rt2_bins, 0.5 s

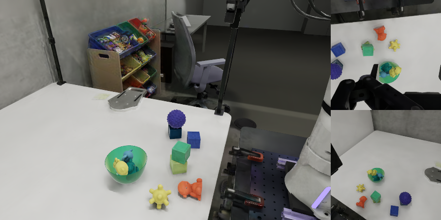R 284 -89 543, 5 29 -96, 10 95 29, 88. Camera 242 520 657, 29 -80 -52, -94 -34 0

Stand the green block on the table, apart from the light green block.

0 168 118 85 112 132 118 1
